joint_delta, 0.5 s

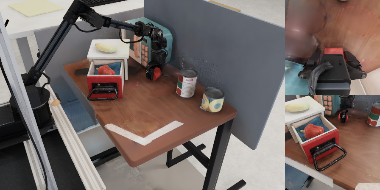R joints 6 43 -22 1 67 71, 440 45 20, 0 -1 -100, -91 -42 0, 55. Camera -12 -642 510, 41 70 -59, 87 -50 1

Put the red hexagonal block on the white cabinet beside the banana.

R500500501500499500445
